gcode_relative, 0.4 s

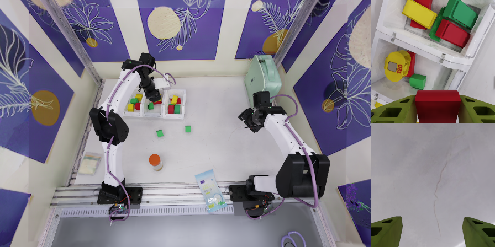R 317 -314 124, 41 -1 -91, -66 -69 -29, 50. L 459 142 178, 23 -20 -95, -94 -29 -16, 31. Camera -112 -8 853, 51 0 -86, -2 -100 -1

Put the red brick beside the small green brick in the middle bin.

T1 G91 G1 X0.0 Y0.0 Z0.0 A0.0 B0.0 C0.0 S50.4
T2 G91 G1 X18.5 Y7.3 Z-12.1 A0.5 B-4.5 C-8.1 S20.4
